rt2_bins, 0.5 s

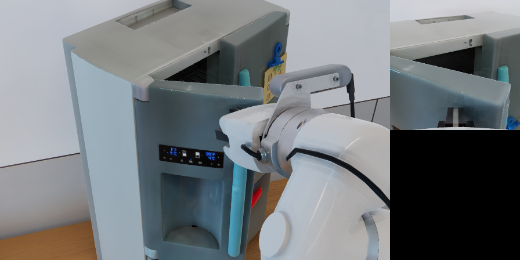R 413 -156 549, 90 5 -43, 6 -100 1, 0. Camera -118 62 952, 77 -23 -59, -28 -96 0

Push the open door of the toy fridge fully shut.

0 165 111 128 128 128 145 255
